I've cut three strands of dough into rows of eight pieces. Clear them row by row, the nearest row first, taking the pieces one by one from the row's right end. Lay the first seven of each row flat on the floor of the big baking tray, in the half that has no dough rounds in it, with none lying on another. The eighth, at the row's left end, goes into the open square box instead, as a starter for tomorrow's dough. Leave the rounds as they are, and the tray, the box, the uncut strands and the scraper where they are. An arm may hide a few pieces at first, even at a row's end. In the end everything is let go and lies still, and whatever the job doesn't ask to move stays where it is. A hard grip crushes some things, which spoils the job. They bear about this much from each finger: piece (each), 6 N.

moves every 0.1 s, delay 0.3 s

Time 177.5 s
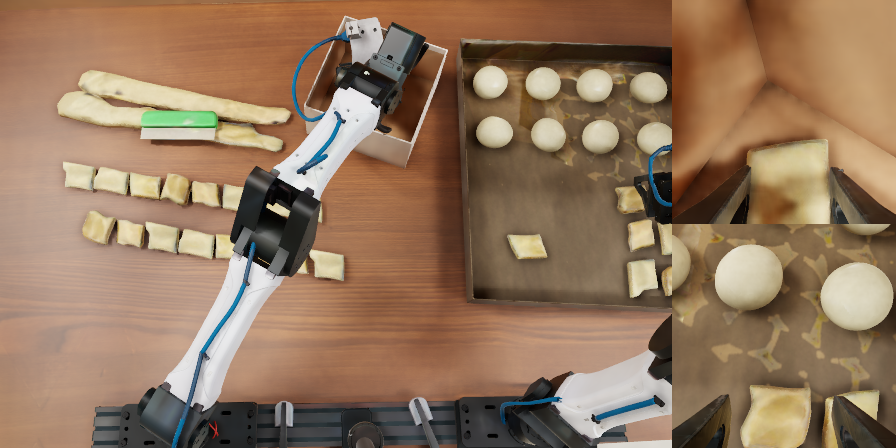C573 R625708329490577564599503512052 L510721389485574565598504519036

L498492503
L498492503
L498492503
L498491503
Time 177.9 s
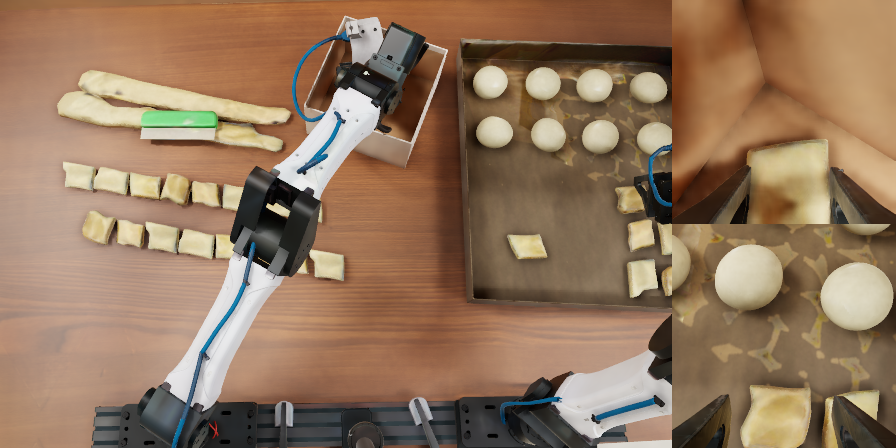C573 R625708329490577564599503512052 L511721389485574566598503518036

L498492503
L499492503
L499492503
L500493502
L500495501
L500496500
L500496500
L501497500
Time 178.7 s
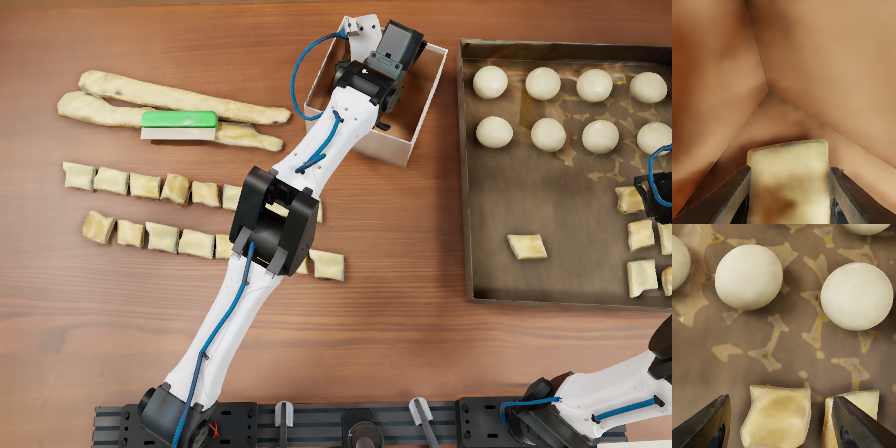C573 R625708329490577564599503512052 L510720390485573566598503519036

L501497500
L500496500
L500497500
L500497500
L500497500
L500498500
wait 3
L500502499
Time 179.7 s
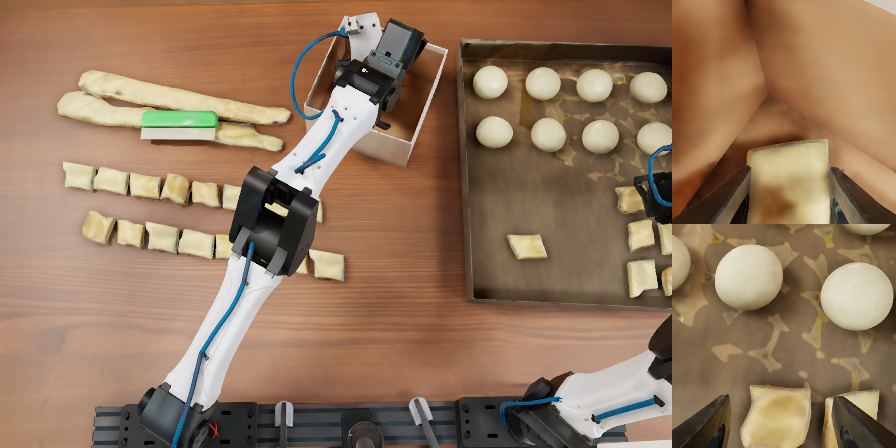C573 R625708329490577564599503512052 L510719390486573567598502519036

L500502499
L500502499500500500509
L500502499500500500509
L501496500501500499505
L501491501502500499500
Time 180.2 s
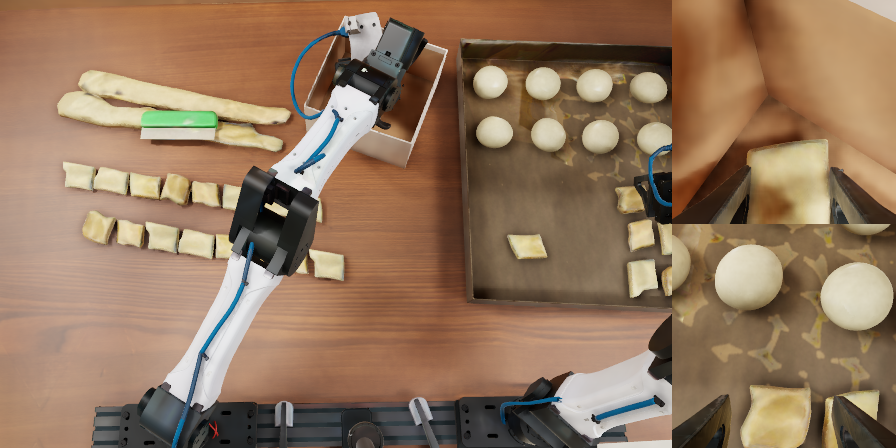C573 R625708329490577564599503512052 L510718390486573567598502519038

R495500499 L501483501502500498500
R489499497 L501477501502500498500
R480498494500499500500 L501474500503500498500
R473495493500498500500 L501471501503500498500
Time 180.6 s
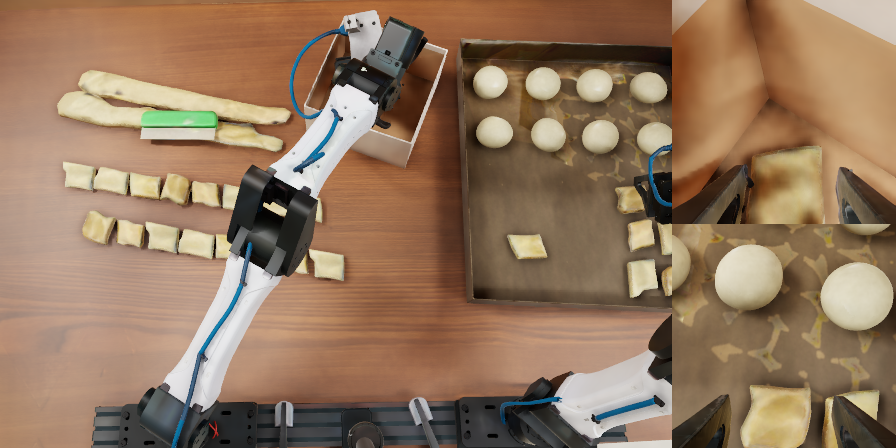C573 R625708329490577564599503512052 L510716390486572568598501519044

R467489494499496498500 L500467499503499498500
R463489493498494497500 L499465497
R460491491496493497500 L498461497
R459494489495492498500 L498455497503500498500
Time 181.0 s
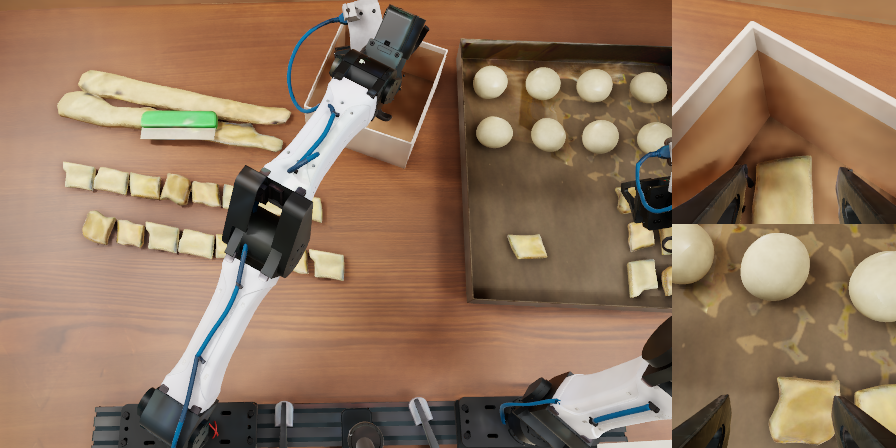C573 R619709327488577562599505514052 L510708390487571570598499519044

R460495488494491497500 L497457495504500498500
R461495487494490497500 L496461494504499498500
R461495488494488496500 L492473489
R462495488494487495500 L490487486
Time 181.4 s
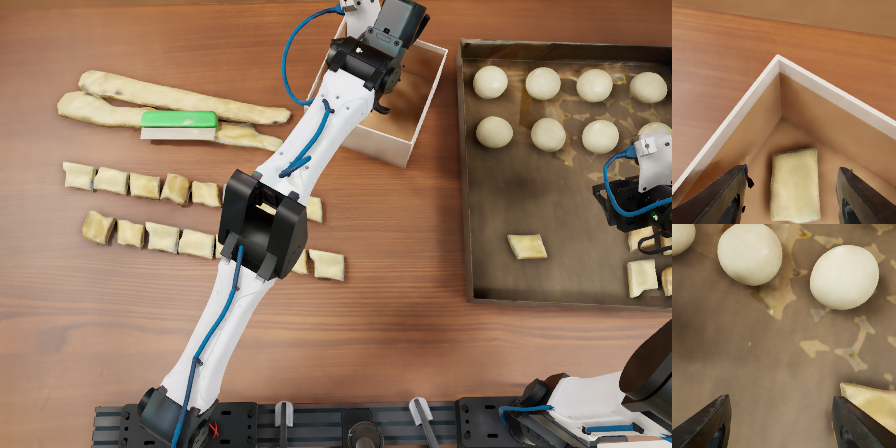C573 R606706325483580558597505523052 L509699388487571569598500519044

R461496488494486494500 L486500482
R462496487494485493500 L484505479498498501500
R462496487493485493500 L478506474498497501500
R463496487494485492500 L475506471498496500500
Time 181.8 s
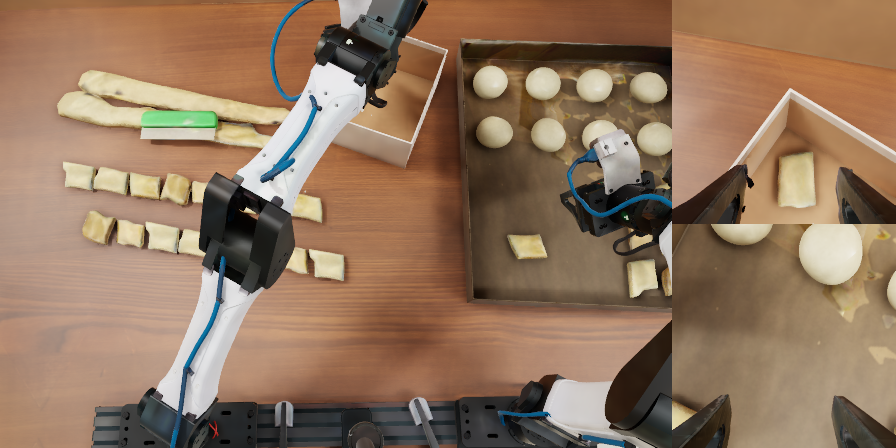C573 R592704322476584549593506535052 L507687384489569572598497519044

R464494490495484492500 L472506469498496500500
R465491491496484491500 L471507469499495500500
R466491493496484491500 L470509470499495500500
R467489497498484490500 L470510470498494501500
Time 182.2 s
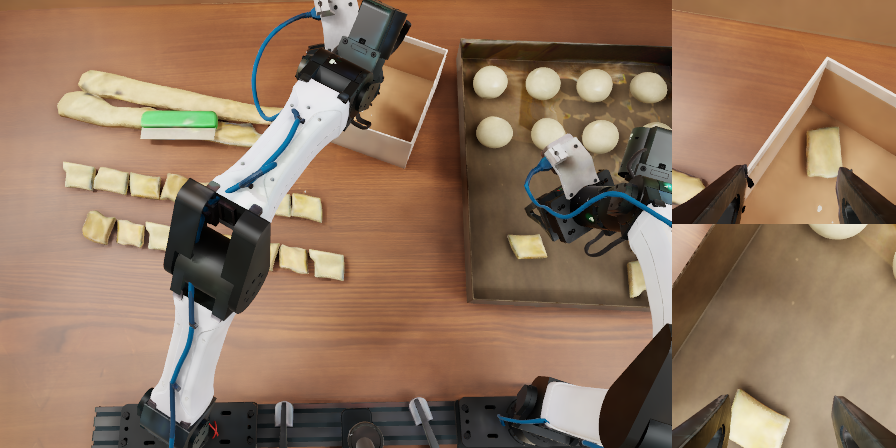C573 R577704318472589536586507550052 L500687375487570570598498520044

R467490498499484490500 L468511471498494501500
R467493497499484490500 L468511472498493500500
R467496497498485490500 L466512473498493500500
R467498497498485490500 L466512474499493500500
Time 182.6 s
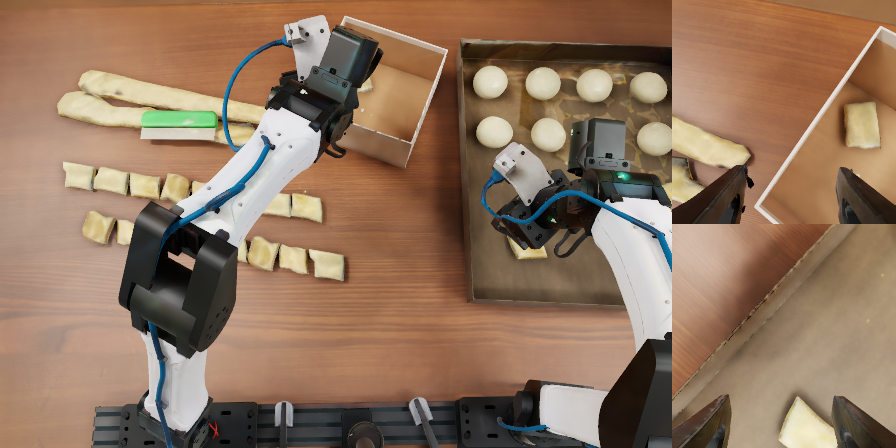C573 R563704314471593523575507566052 L490687364485571569597498522044

R466501497497486490500 L466514474499493501500
R467503496497486490500 L466515474498493501500
R467505497498487491513 L466515475497493501500
R467507497498488491513 L465514477498493501500
